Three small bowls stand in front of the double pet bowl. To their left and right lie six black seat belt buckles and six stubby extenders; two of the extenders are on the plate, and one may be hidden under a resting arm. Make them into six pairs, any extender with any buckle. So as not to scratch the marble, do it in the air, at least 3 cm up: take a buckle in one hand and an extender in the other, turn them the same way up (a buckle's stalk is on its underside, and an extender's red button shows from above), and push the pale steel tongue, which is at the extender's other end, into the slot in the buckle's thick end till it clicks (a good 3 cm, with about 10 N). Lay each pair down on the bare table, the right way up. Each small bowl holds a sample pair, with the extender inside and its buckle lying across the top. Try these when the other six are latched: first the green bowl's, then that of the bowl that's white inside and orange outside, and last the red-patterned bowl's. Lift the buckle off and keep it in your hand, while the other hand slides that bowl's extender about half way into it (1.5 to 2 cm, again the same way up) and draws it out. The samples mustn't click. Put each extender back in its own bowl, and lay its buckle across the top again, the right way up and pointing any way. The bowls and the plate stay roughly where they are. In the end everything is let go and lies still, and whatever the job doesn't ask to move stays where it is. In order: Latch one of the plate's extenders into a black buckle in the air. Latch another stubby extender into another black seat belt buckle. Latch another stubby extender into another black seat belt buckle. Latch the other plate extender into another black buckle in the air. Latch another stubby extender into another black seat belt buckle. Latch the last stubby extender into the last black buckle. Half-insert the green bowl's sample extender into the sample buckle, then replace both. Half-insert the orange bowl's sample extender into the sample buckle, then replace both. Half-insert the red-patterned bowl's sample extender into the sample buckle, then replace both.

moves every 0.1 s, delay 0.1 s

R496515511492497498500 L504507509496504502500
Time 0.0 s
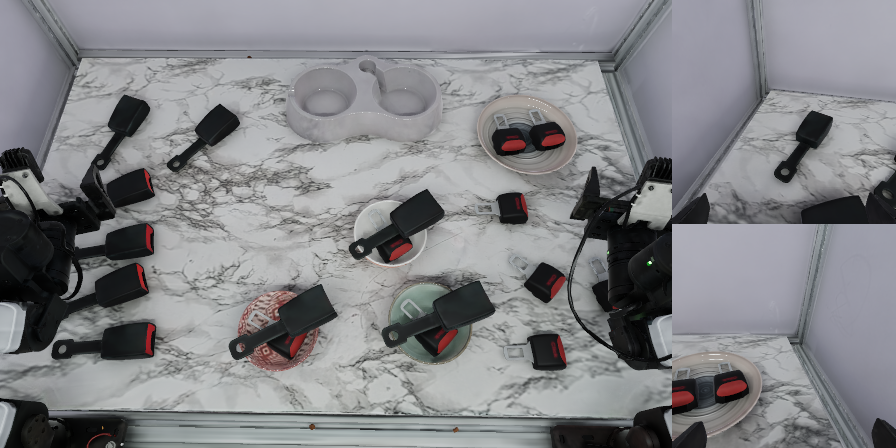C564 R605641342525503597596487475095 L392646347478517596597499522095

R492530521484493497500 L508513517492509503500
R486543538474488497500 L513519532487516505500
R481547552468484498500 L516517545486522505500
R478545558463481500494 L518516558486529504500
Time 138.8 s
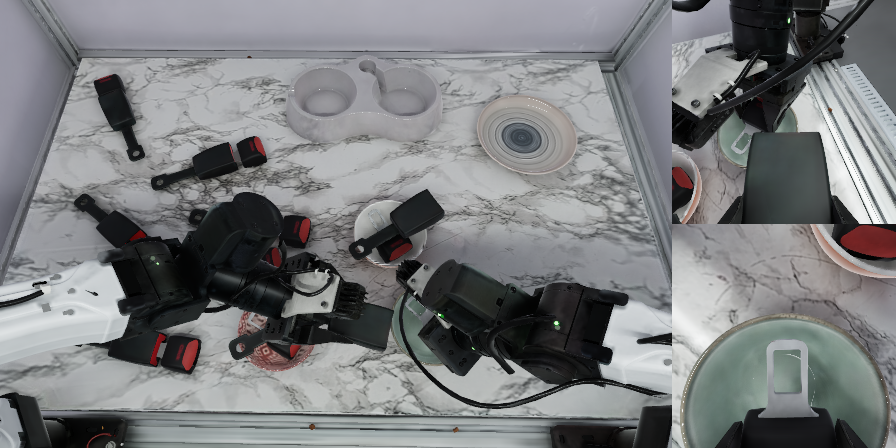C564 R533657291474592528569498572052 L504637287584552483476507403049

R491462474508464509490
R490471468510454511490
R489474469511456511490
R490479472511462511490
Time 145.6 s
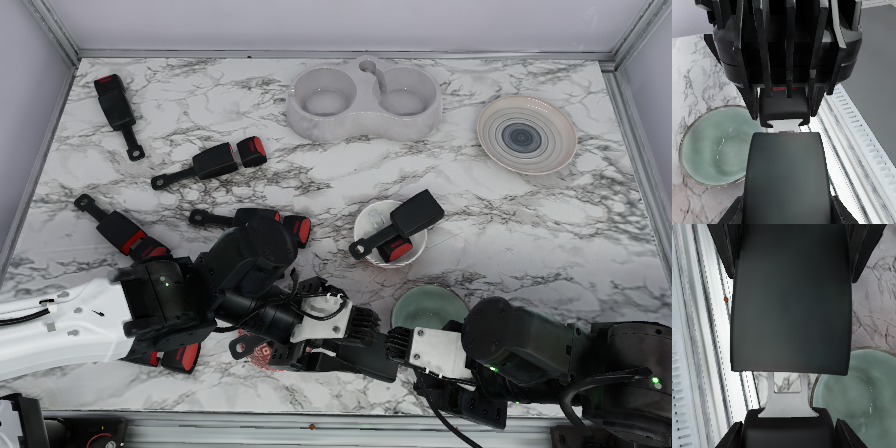C564 R525644273447584513524501597052 L506638278582552477473500404049

R498497501
R498497501
R498497501
R498497501
R498497501
R498498501
R498498501
R498498501
R498498501
R499498501
R499498500
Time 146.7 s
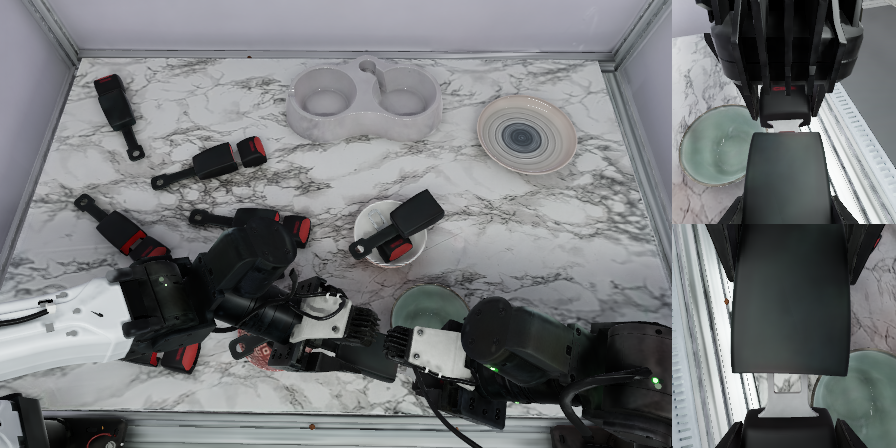C564 R524644273446583513524501597052 L506638278582552477473500404049

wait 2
R510503499500501498490
R520508497499501496490
R530515501500506495490
R537523505499511492490 L500503500
R526525530497528490490 L499503500
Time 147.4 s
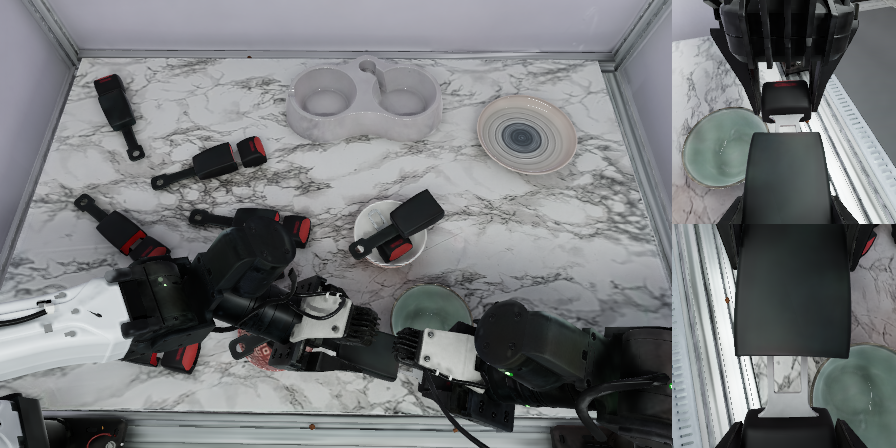C564 R528644272444582514526501597052 L507637279583551478474501403049

R514525556495544488490 L499503499
R510542566494548486490 L499502498
R508552564496545486490 L500501498
R510552543498531489490 L500501498
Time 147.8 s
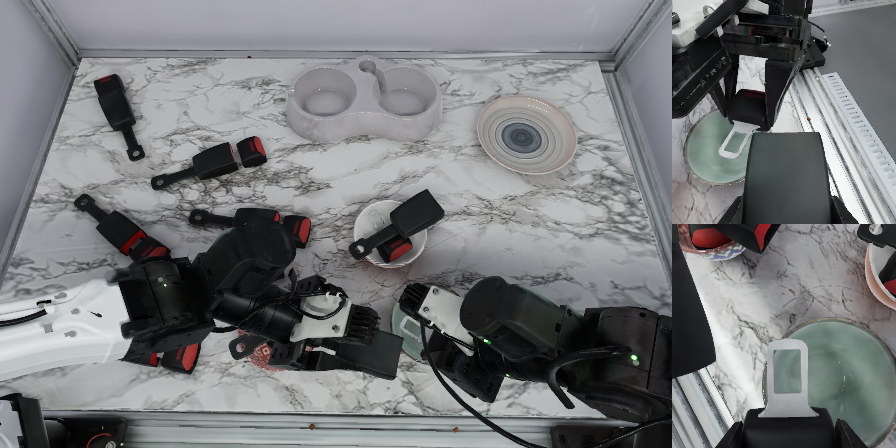C564 R530654287461588527560503580052 L506638279583552478474501403049

R511546527500519491490
R513540510499510492490
R517538500498505490490
R515526497498503491490
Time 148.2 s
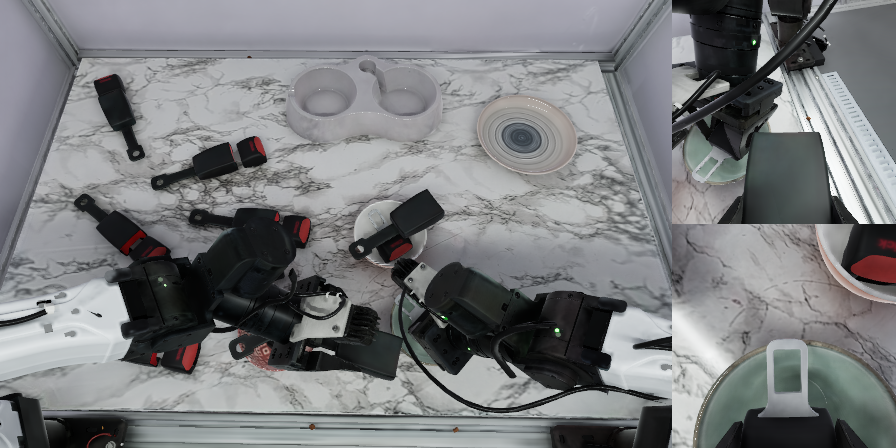C564 R529663293466589531570502571052 L506638279582552478474500403049

R512516497498501492490
R515515496498501491490
R516515497498501491490
R516515497498501491490
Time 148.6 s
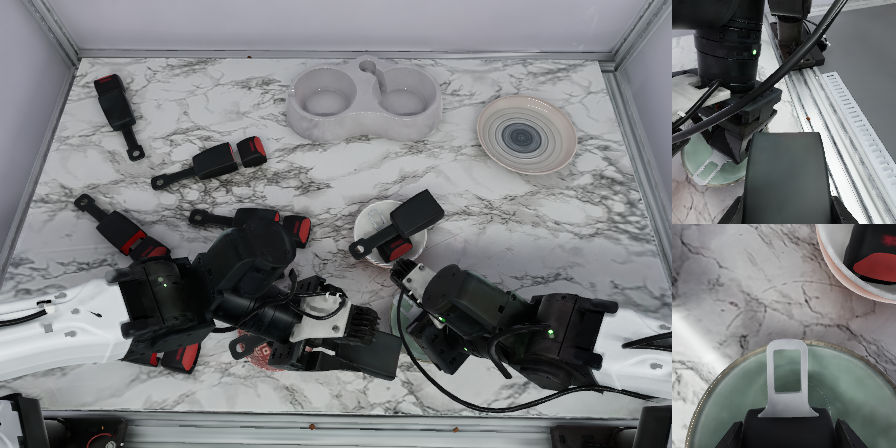C564 R528664294465588532571503571052 L506638279582552478474500403049

R516516496497501490490
R517516496497501490490
R517516496497501490490
R517516496497501490514
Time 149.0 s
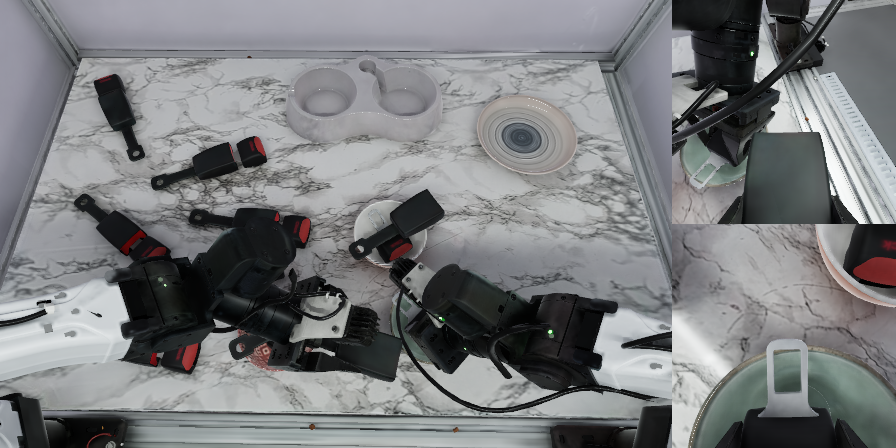C564 R528664294464588532571503571052 L506638278582552477474500404049

R517515495497501490512
R517514494497501491512
R512507497498501494500
R506501499
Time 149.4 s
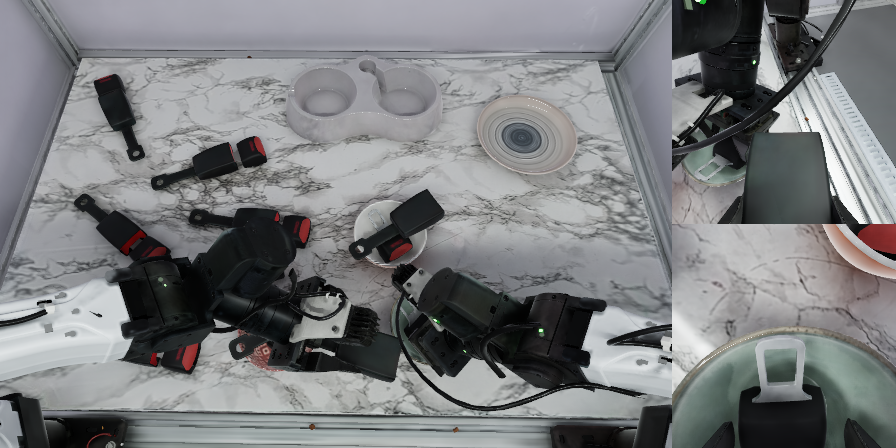C564 R531667293471591529571500570063 L506638278582552477474500404049

R502499500
R504486498500500499500
R509473497
R515460495498500496500
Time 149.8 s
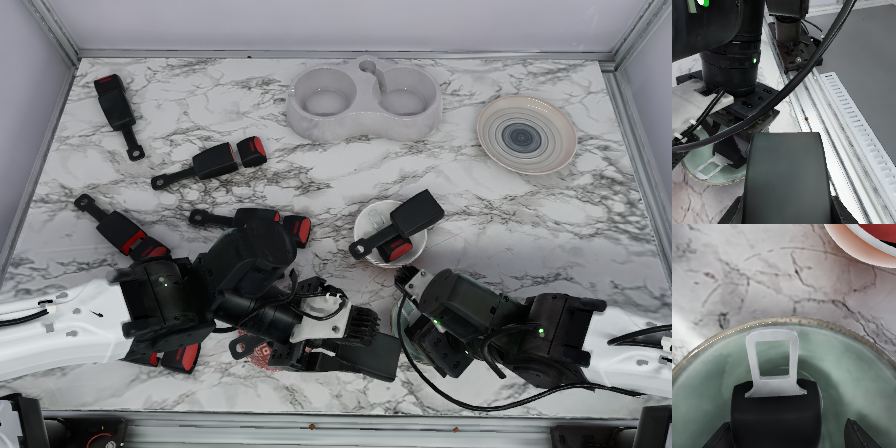C564 R534667292474592529571498570063 L506638278582552477474500404049

R515449496497499494500
R512444499499499498500 L512499512502494499490
R513445501500499501500 L524499524504487498490
R528447497499500500500 L542495538505476495490
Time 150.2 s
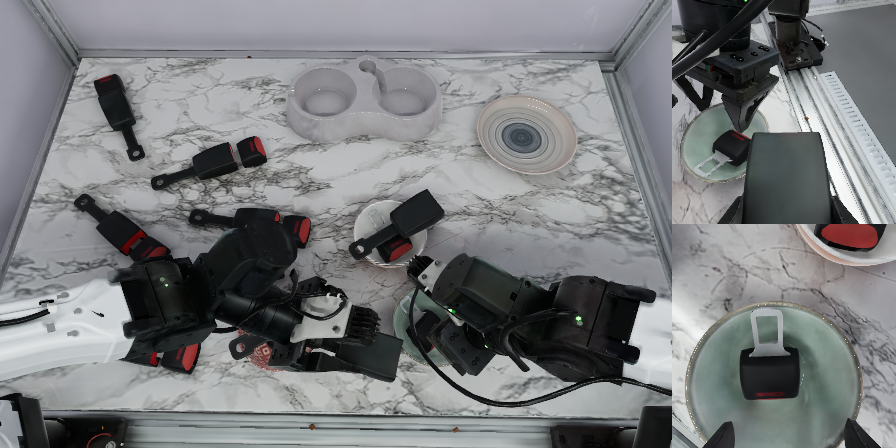C564 R537655291478594527572497570063 L507639279582553478475499403049

R538444495498501500500 L556485550508467490490
R539441494499502503508 L568475557508459482490
R539442493500502505508 L573470560508454475490
R524452495502502507506 L569471555505454470490
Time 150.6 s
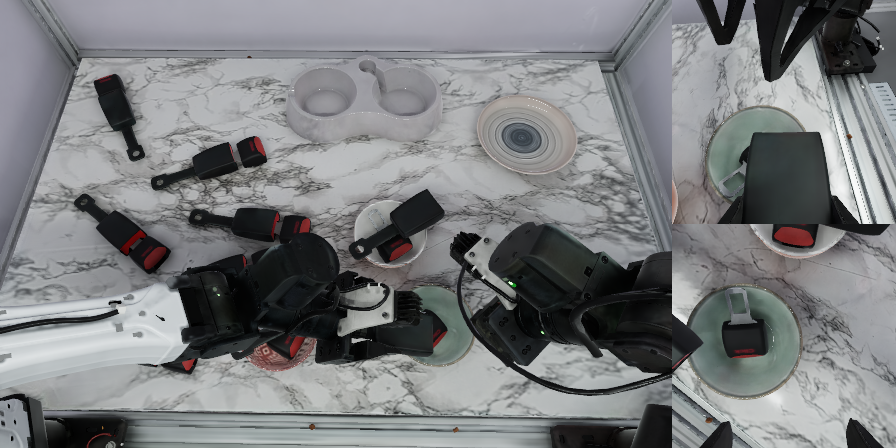C564 R548640291479593529575497566068 L520644287585553499497502400049

R510460499504502509500 L561471548503456466490
R498475500503500507500 L541487530502468475490
R494484501502499506500 L526501516501480484490
R492487502501499505500 L513493511501487489490
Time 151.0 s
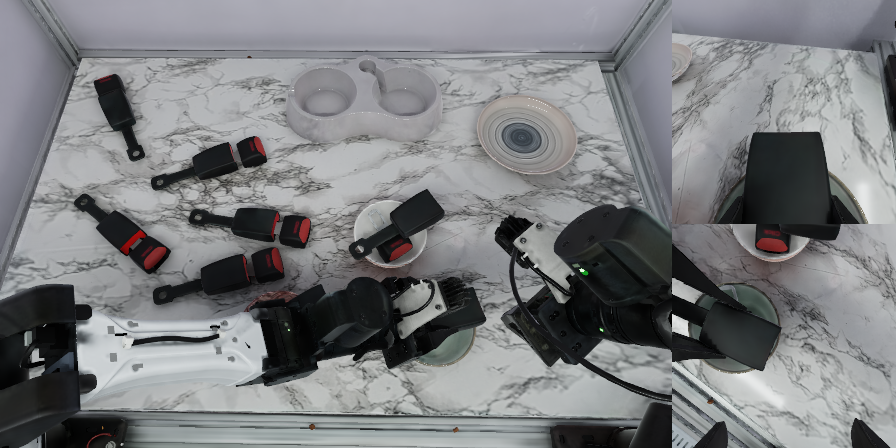C564 R554631291476592532578498563071 L537653293587541526528501404049

R492487503502499506500 L509482512502491490490
R491487502502498506500 L507473514504492490490
R491487502502498506500 L506471514504493490490
R491488502502498506500 L506472513504493491490
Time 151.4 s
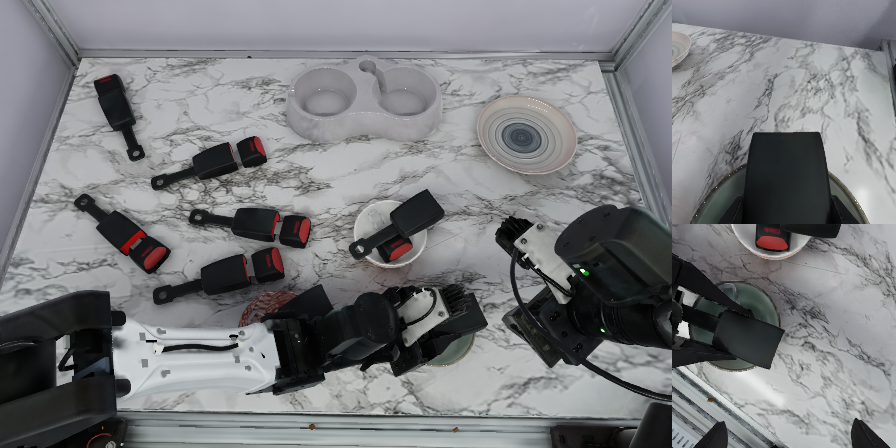C564 R554630290475592532578499563071 L538656293587541528531499405049

R493490502502499505500 L506473513504493491490
R495494502501499503500 L506475512504494492490
R496497502 L505478509503496493490
R497499502 L503485505502498496490
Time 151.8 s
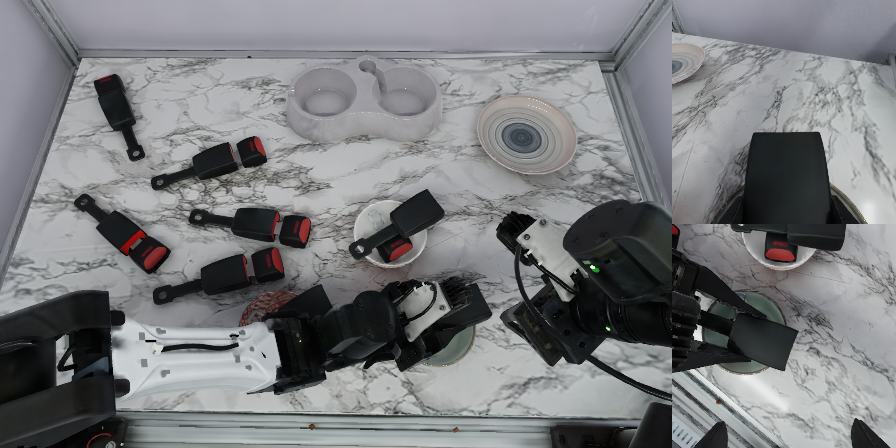C564 R553627291472590533577501564071 L539651296588535533535500406049

R499500502 L500493502
R500501502 L499498500
R500502501
hold
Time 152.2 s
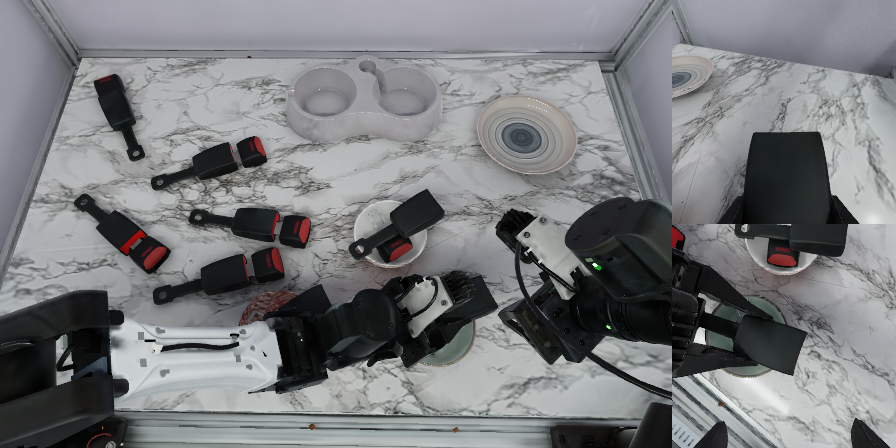C564 R552627291471590533577501564071 L540650296588533535537500407049

hold
hold
hold
hold
hold
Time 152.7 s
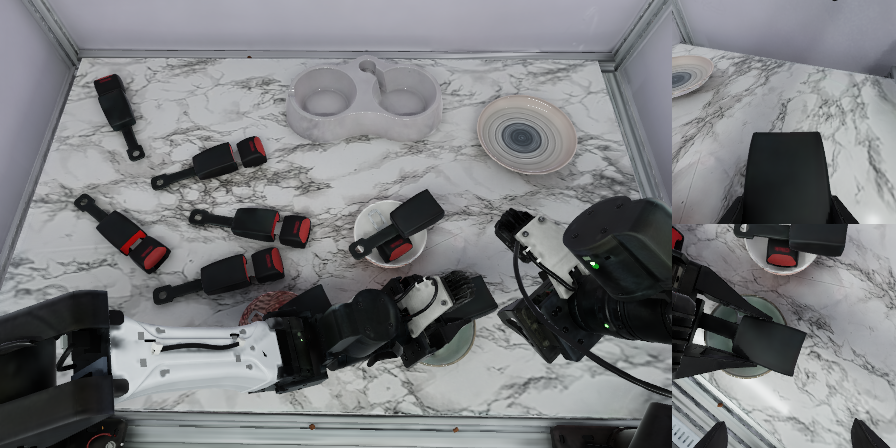C564 R552627291471590533577501564071 L540650296588533535537500407049

L496512499499500502490
L493524498499500504490
L494525498500500502490
L495526499500500501490
L495529499
L496534499
L498532499499500503490
L499528500499500503490
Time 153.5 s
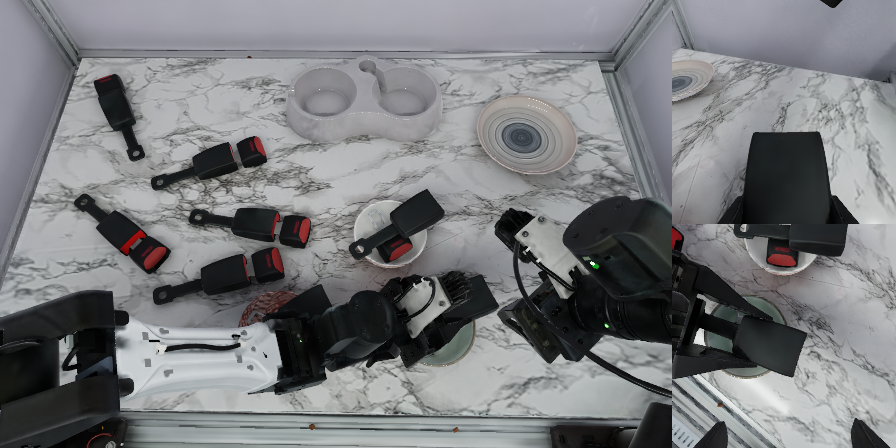C564 R552627291471590533577501564071 L540650296589530535537500407049

L499524499499500503490
L499521499
L499521499
L499521499
L499521499
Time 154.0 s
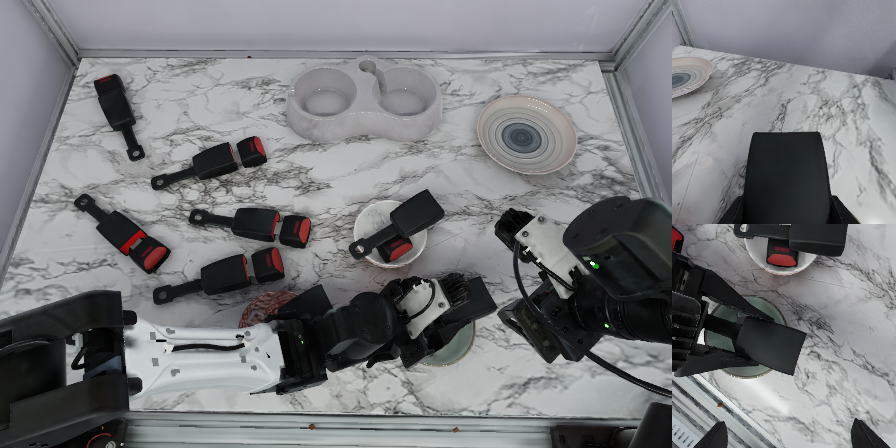C564 R552627291471590533577501564071 L540651296589530535537500407049

L498520499
L498514499499500502530
L498506499500500501530
L498501499500500500528
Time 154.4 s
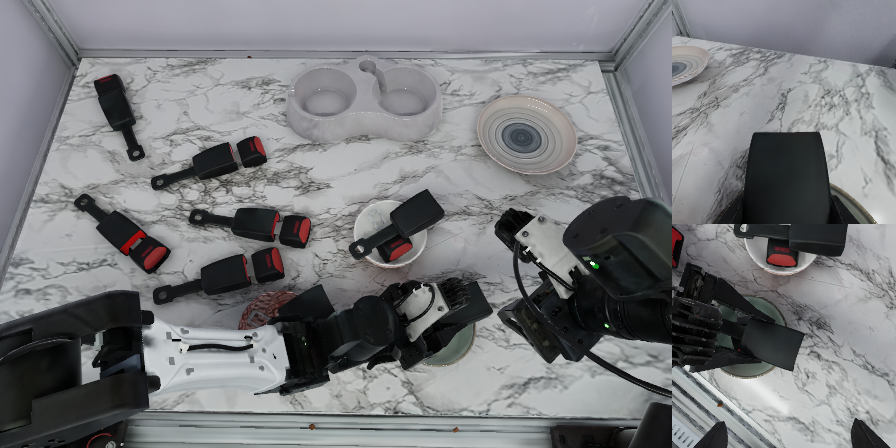C564 R552627291471590533577501564071 L541655296589530535537500407076

L497506499
L495511498499500505500
L495512498499500505500
L495511498499500505500
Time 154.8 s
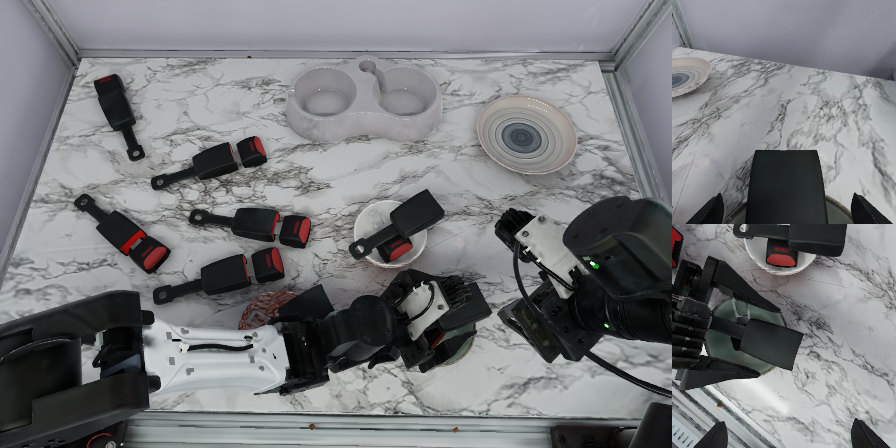C564 R552627291471590533577501564071 L541654296589529535536500407077

L496491499499500504500
L498470500500500502500
L494469503499500506500
L491468505498500508500
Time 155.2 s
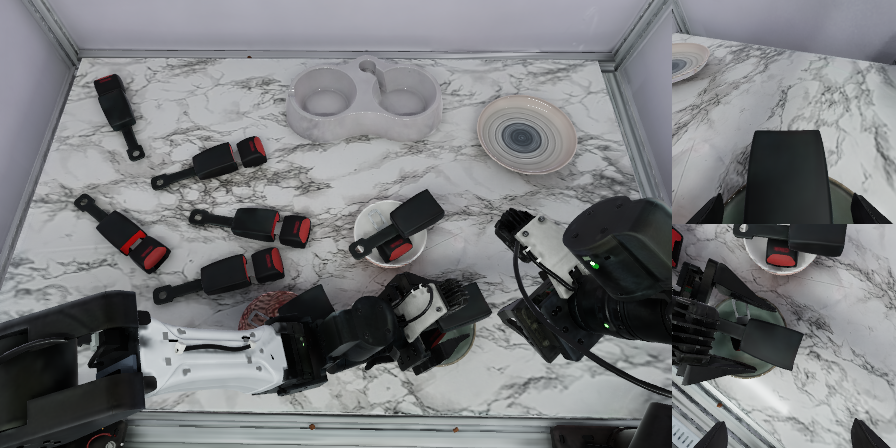C564 R552627291471590533577501564071 L539655296587535534537500407077

L490466513499500507500
L490467519500499506500
R487505507500503501500 L477482533499498507500
R474510514500505501500 L465495544498497508500
